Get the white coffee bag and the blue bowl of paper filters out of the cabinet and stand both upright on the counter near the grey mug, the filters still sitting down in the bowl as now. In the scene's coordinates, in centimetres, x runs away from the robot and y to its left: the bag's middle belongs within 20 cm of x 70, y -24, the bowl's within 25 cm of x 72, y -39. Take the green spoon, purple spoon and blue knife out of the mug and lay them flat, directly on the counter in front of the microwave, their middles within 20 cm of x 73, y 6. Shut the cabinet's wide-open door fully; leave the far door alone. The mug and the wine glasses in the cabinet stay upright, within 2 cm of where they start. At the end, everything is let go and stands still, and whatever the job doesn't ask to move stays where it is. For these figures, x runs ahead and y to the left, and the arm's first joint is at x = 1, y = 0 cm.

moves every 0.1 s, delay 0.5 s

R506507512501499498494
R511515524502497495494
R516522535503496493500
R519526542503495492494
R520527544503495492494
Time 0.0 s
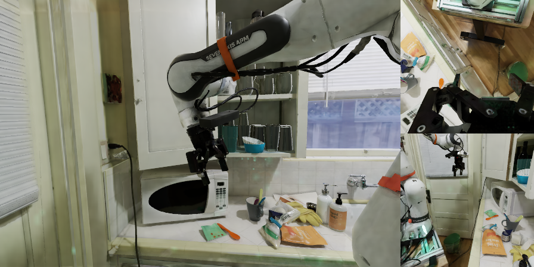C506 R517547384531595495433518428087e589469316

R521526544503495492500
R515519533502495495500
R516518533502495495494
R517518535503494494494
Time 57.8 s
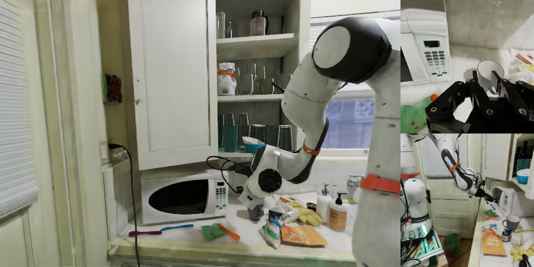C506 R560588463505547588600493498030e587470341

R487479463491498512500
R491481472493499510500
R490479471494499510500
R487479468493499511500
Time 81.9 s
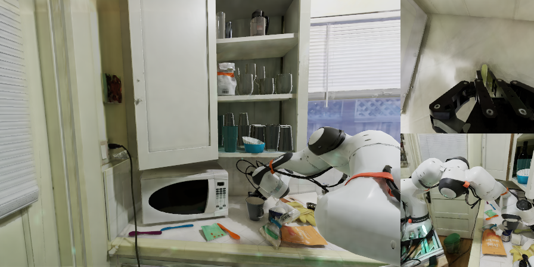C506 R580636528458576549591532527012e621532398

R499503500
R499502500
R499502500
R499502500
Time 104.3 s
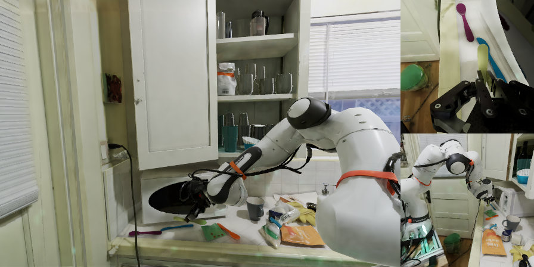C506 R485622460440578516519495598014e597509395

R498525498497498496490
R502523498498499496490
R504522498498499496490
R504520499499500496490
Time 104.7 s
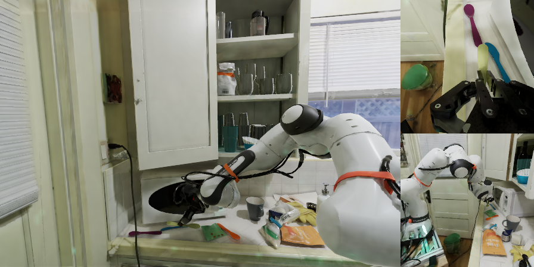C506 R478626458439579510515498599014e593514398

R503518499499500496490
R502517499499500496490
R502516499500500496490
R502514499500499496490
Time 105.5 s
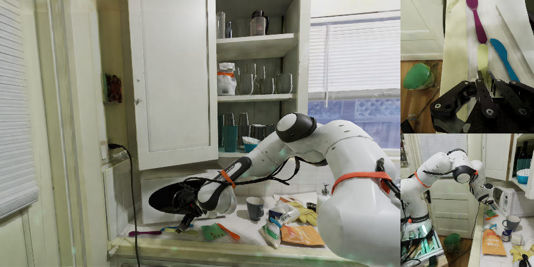C506 R476634458439579508513501599014e591520401

R503508499500500496490
R504508499500500496518
R504508498500500496518
R503506498500500497518
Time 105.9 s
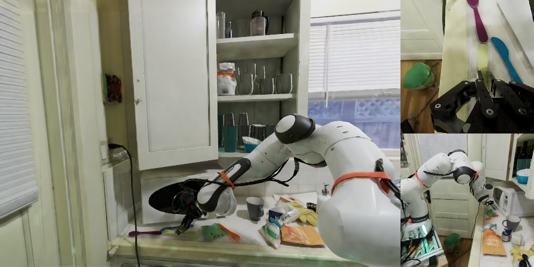C506 R476636458439579507513501599014e590521401

R503502499500500498510
R503499500
R503498500e496493497
R503498500e496493497
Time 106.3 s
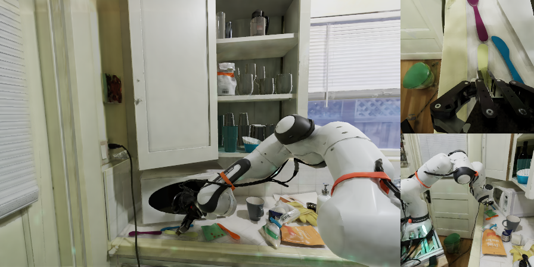C506 R476637458440579507513501599018e590522401

R502498499
R501498497
R501500497
R502501496
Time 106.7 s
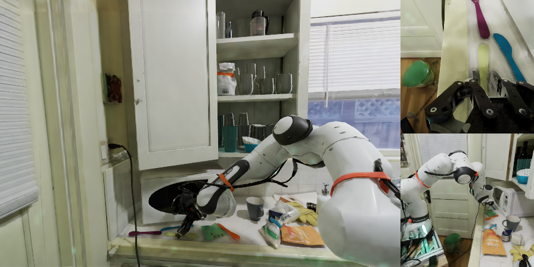C506 R476638458441580507512500599032e589522401

R502502496
R502502497
hold
hold
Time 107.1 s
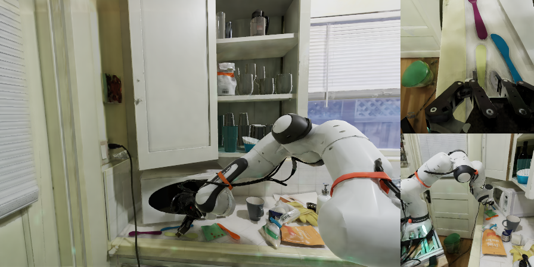C506 R476637459441580508513500599032e588520401

hold
hold
hold
R504483499503498498500
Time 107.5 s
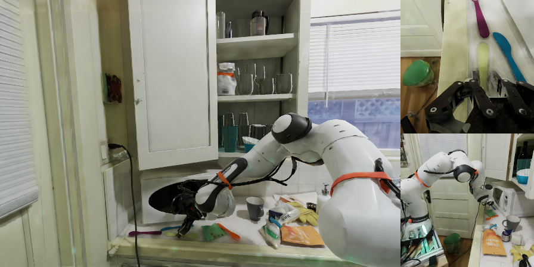C506 R476638458441581507513500599032e587520401

R508467497505495496500
R517448493509491492500
R525435488512488489500
R535434484513485485500
R542438481514483482500
R546443482515482480500
R547447485515482479500
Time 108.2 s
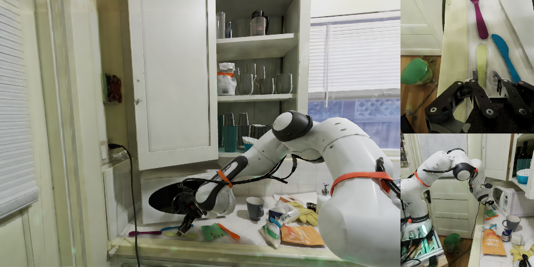C506 R477634459442581509510497599032e588516399

R545449489515483479500
R544449493515483479500
R542448497516483479500
R541446500516483479500
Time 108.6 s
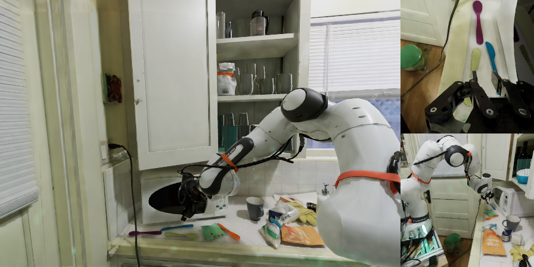C506 R484615457449585514496482598032e590499388

R539446504516483479500
R537446508516484478500
R532447511515486480500
R524460510511489483500
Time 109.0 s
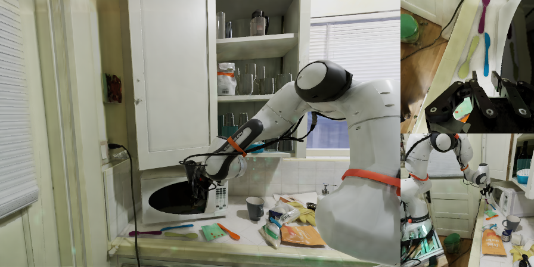C506 R495599455462590520476470592032e591484372

R520467511510490484500
R516471512509491486500
R518454517512489487500
R521435523514486489500
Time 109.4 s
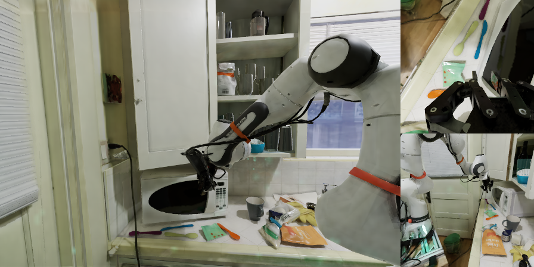C506 R505584457473592529456461581032e589475357

R522414526516485492500
R514420524512489499500
R516412523513489500500
R510429518510492501500
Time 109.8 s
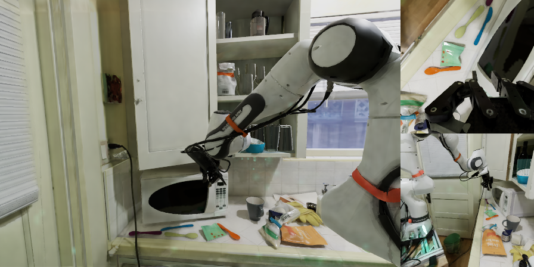C506 R512577457486592536441463572032e584472346

R514421519513489500500
R518411522515487499500
R517421521514490499500
R521413522515489500500
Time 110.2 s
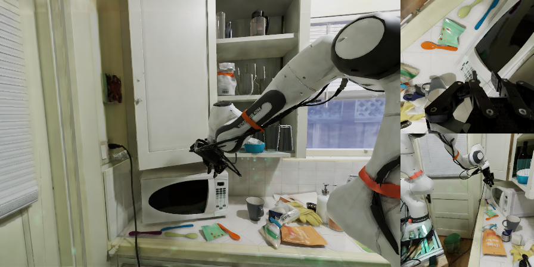C506 R518566461491590544427464558032e596472346

R518429518512492501500
R522419520514490500500e534509488
R519431518512493500500e525507490
R524418521515491499500
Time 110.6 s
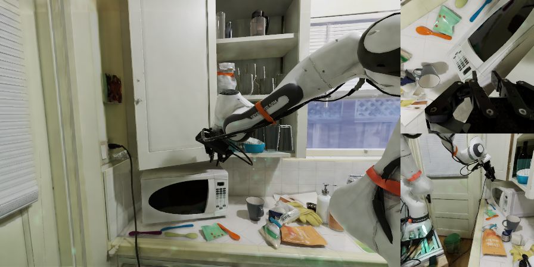C506 R521552463488586549420462547032e607473346

R520430519513494500500
R525418520516492500500
R523430518513494500505
R528417520516492500505
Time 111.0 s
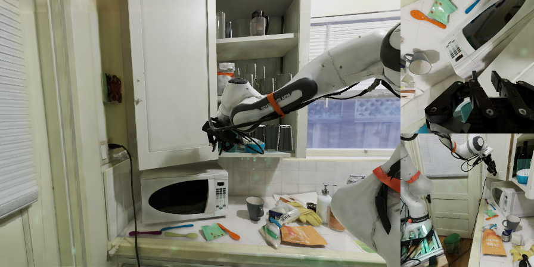C506 R525540466483582554416459535032e616475344

R526429517513494500500
R530416519516492500500
R527429517514495500500
R532417519517493500500
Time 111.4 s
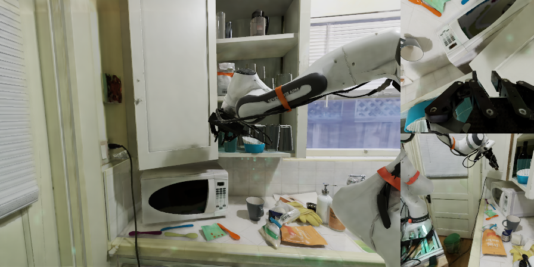C506 R527529468478578559412458524033e621477343

R529430516514495500500
R534417518517493500500
R530429516514495501508
R534416518518492501508
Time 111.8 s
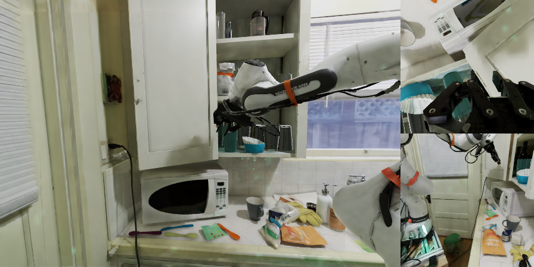C506 R530518470473573563410457511037e627480342

R530429516515495501506
R534417518518492502500
R529429516515495502506
R534417518519492502506
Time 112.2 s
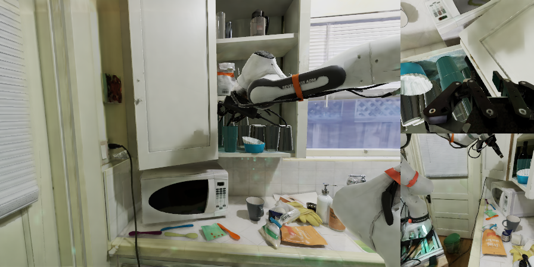C506 R534506472468568566409458499038e631482342

R531430516516495502500
R536419519519492503500
R533431517516495503507
R537422521520493503507
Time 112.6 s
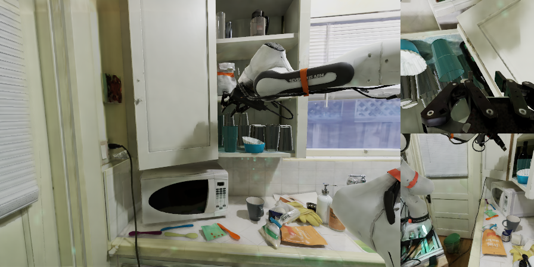C506 R537495474462561569409460486046e635485342

R535435519516496504505
R539427524520494504500
R537438522516496504506
R541431527520494504506
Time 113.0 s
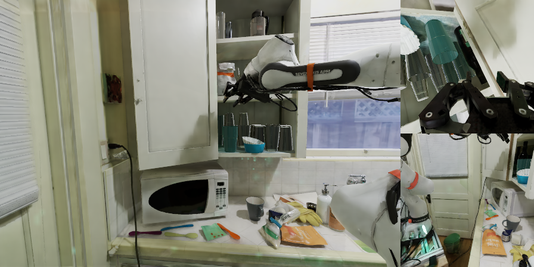C506 R540483476456554571411463473052e639488344

R538442524516497504500
R542434528520495504500e508518522
R539445525516498504506
R542438529519496504506
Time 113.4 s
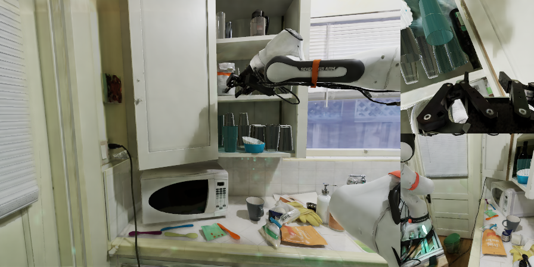C506 R543472478449546573414467461059e642492347

R544433533522494504505
R542441529519496504505
R544442533520495505505
R545441536523494505505
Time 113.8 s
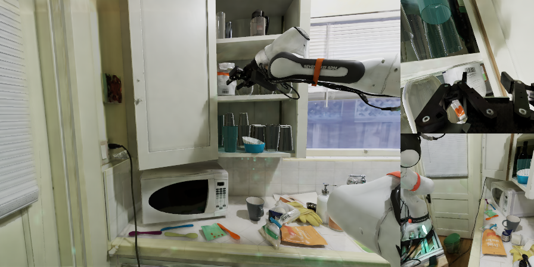C506 R545462482442537573418473449065e644496352

R544450533519497506500
R545451537520496506500
R546452540522496506500
R546460536518498506500
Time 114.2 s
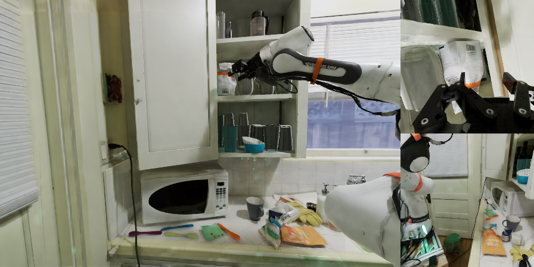C506 R547451486436526572423482438073e644500359

R544470530511501507500
R543479523506503507500
R544481518504505506500
R544482517503505505500
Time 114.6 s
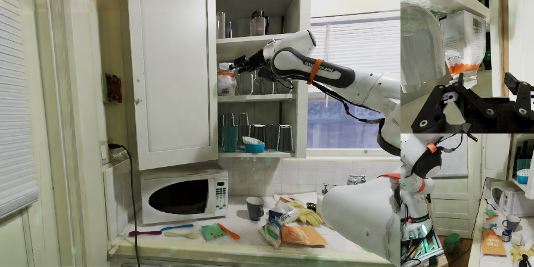C506 R548441490429513569430495429076e642505368

R544483516502506505500
R539488515501505504500
R527494511500503503500
R513499506
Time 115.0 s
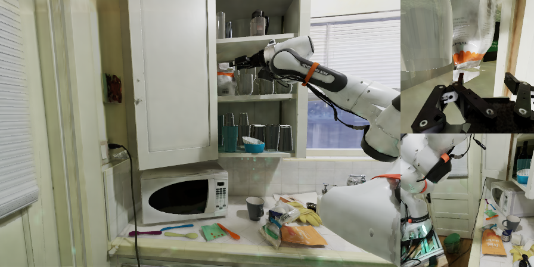C506 R548437495425505566434501425076e640510374

R503501502
R497501499
R496501498
R496501499
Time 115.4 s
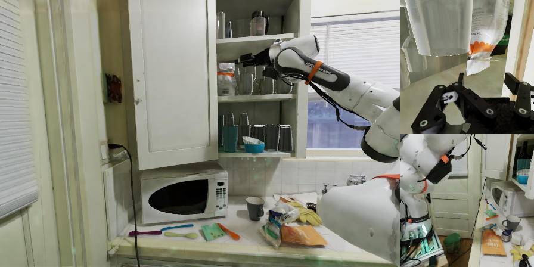C506 R557432498427500569431500427076e640510375

R497502499
R498502500
R499502500
hold
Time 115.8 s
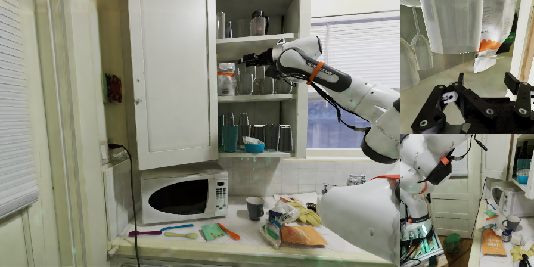C506 R560432499428499569431499428076e641511375

hold
hold
hold
hold
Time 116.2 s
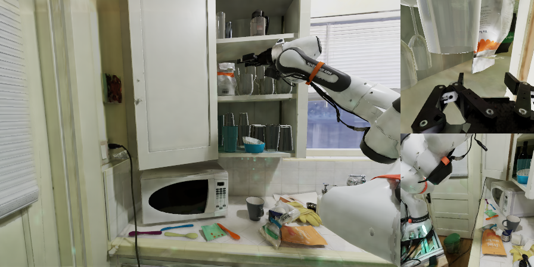C506 R559432499427499569431499427076e640511375

R489501509500503500500
R478501518500504500500
R467502526500505500500
R465499531501506501500
R472495528501506502500
R480492527501506503500
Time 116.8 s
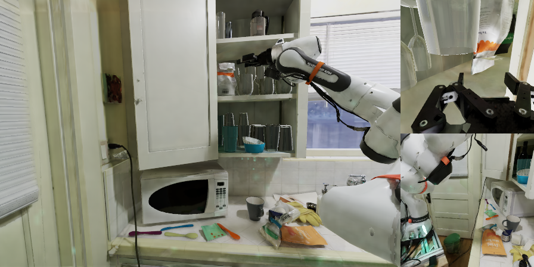C506 R559432499427500569431499427076e640511375

R488492525501505503500
R494492521501504503500
R495494520501503503500
R495495519501503502500
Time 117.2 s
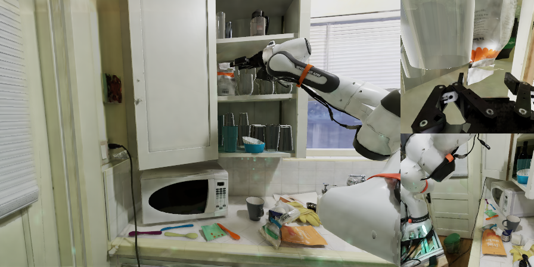C506 R549435503429502570430501429076e635509378

R496497516501503502500
R495497515501503502460
R495498514501502501460
R496498514501502501460
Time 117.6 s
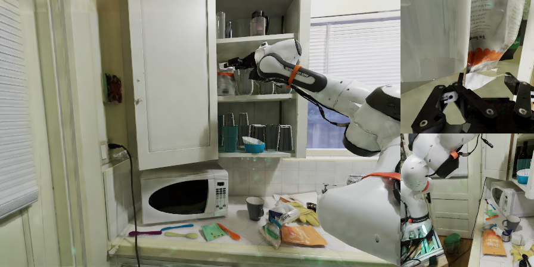C506 R544434508430502572428500430076e629507381

R496499513501502501461
R496501513500508500471
R497502512499514498481
R500502512496519497490
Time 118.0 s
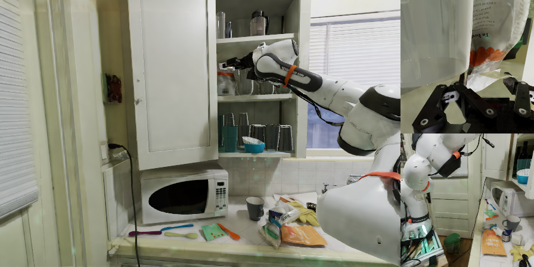C506 R543433510431502572428500431067e626506383

R503501509494522496500
R507501507491523495500
R510501506489524494500
R511503506487525493500e464458470
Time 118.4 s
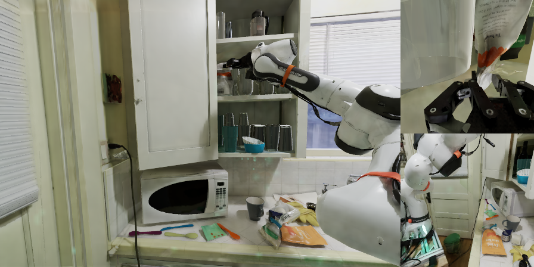C506 R542433512432502574426500432029e624504383

R512503506485526493500e458463475
R512504505484522493500
R510504504483517494500
R506503504487510497500
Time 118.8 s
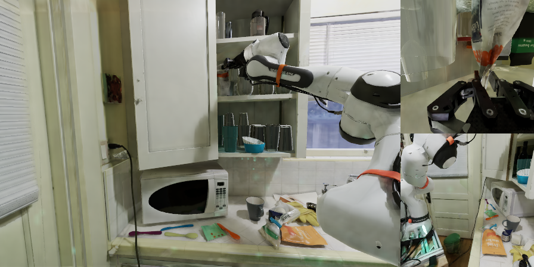C506 R540434513446509584416500446023e619496378

R504504505492505500500
R502507507495502501500
R502513509496500501500
R500515509496499501500
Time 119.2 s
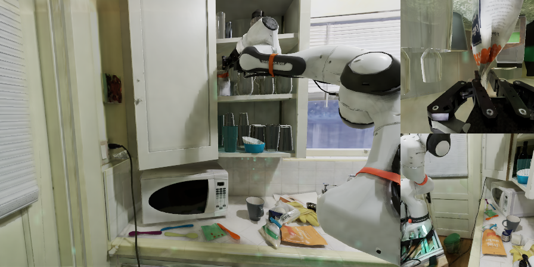C506 R542434513467526591406501465023e610487371

R498516508496499501500
R497514506497499501500
R497512505
R498509503
